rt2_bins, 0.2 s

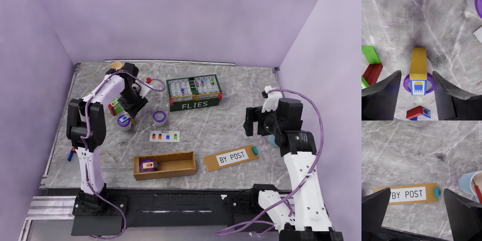R 251 -289 240, 75 14 -64, 18 -98 0, 84. L 398 218 81, 11 -13 -98, -76 -65 0, 48. Camera -164 16 965, 51 -3 -86, -1 -100 2

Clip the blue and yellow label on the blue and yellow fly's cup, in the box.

0 128 128 128 128 128 128 8 128 128 128 128 128 128 114
